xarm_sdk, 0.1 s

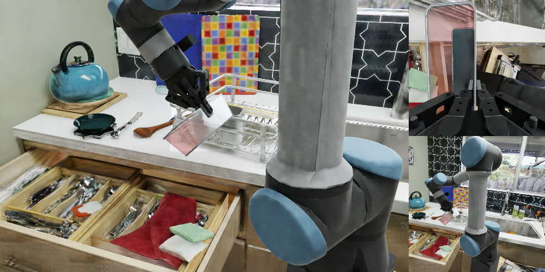R 366 16 440, -50 -35 -79, -74 -30 60, 3. Camera -221 538 749, 68 -60 -43, -66 -75 0
arm.set_servo_cartesian([366.3, 16.0, 440.4, 143.0, -6.3, -62.9])
arm.set_gripper_position(31)

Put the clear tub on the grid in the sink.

arm.set_servo_cartesian([317.4, -78.4, 493.3, 150.9, -9.9, -63.0])
arm.set_gripper_position(0)
